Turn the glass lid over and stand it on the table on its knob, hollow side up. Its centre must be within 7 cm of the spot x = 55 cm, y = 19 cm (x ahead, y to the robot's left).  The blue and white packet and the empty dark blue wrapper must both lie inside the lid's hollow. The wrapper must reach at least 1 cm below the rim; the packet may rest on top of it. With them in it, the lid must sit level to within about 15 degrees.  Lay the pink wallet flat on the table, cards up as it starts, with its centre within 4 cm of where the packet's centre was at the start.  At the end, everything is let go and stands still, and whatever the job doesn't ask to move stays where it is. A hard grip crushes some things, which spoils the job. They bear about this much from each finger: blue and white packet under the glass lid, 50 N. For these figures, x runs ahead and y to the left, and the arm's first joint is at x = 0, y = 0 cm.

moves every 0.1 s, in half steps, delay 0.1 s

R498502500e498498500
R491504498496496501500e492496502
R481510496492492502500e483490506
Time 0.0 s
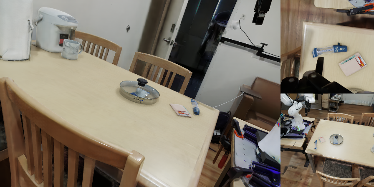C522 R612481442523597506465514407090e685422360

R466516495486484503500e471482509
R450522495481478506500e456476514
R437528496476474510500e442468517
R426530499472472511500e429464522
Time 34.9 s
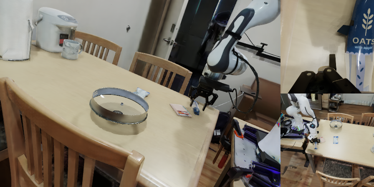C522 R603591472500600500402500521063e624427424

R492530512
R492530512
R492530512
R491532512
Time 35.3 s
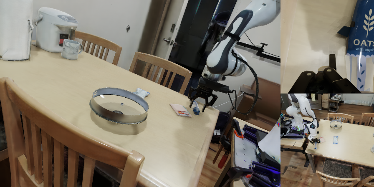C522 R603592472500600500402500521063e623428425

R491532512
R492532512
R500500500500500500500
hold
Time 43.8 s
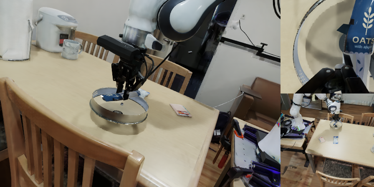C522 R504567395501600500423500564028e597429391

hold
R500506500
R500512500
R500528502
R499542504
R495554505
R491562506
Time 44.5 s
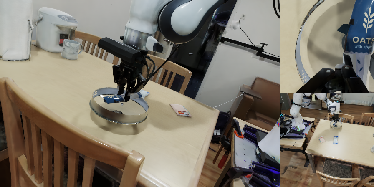C522 R505569395501600500423501564028e596430391

R489564507
R487562505
R485552506
R484542504
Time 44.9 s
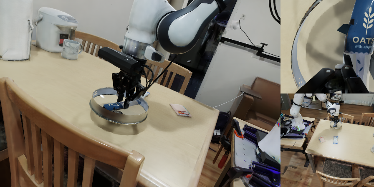C522 R506576396501600500423501564028e593432392

R482528504
R481520504
R481516504
R481516506
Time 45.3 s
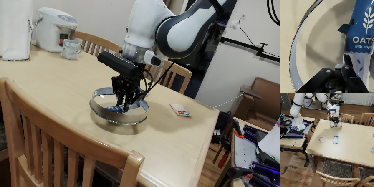C522 R506578395501600500423501564028e592433392

R481516506500500502533
R482514504500500502533
R484512504500500502532
R490508502500500500522
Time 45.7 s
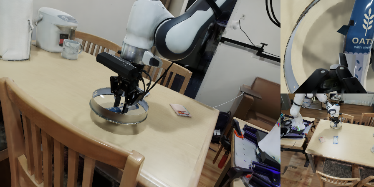C522 R504580396500600500423500564052e591435392

R496504501500500500513
hold
hold
R502496500
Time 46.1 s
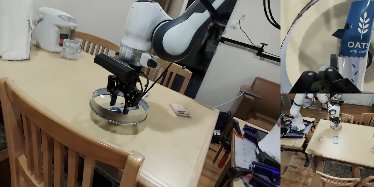C522 R503580396500600500423500564060e590435392

R502496500
R502496500
R504496499
R504496499
R504496499
R504496499
R504496499
R504496499
R504496501
R504496501
R504498501
R504498501
R504498501
R504500499
R506500499
R506500499
R504500499
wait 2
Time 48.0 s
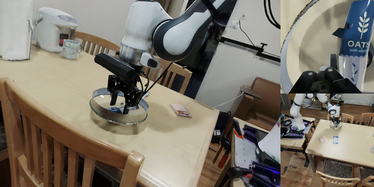C522 R504580396500600500423500564060e591435392

hold
R500490500
R500482500
R500458500
R500436500
R505422513500498500530
R512414524498496500530
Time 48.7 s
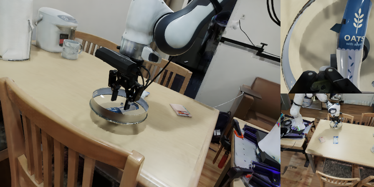C522 R504573397501600501423500564063e594432392

R524432560496490501527
R534454593496484501518
R544482629496478499509
R551500650496476499500
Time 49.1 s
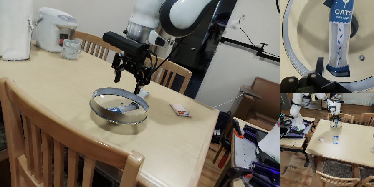C522 R507563409501600502420499559090e600427393

R550510655494474499500
R547514653494472501500
R543514650495472503500
R539516651495470503500
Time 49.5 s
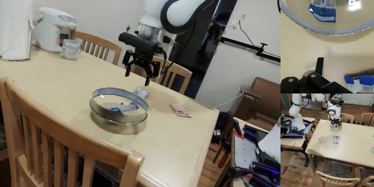C522 R518564437502600502412501548090e604426401

R534522648495472503500
R525528646497472503500
R514546632497478505500
R504562616495482505500
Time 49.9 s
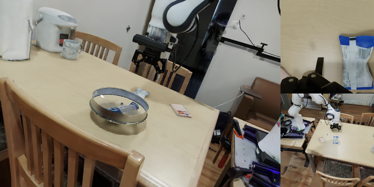C522 R526564456502600502408502538090e605428407

R493574588495488505500
R485580569497490505500
R479570550497494505500
R475558536497496505500
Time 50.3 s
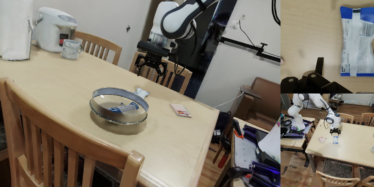C522 R529573467503600501406503534090e603432413

R473540527497496507500
R474528522497496507500
R475520518499498506500
R477518517499498506500
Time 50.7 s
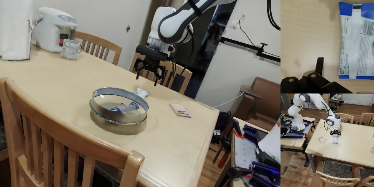C522 R529575468503600501406503533090e601435415

R477518516499498506500
R479518515499498506500
R483518514
R488514511
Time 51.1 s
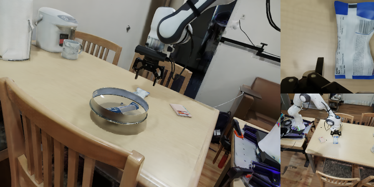C522 R527577469501600501406501533090e600436416

R491508504
R494502499
R497496495
R499496494
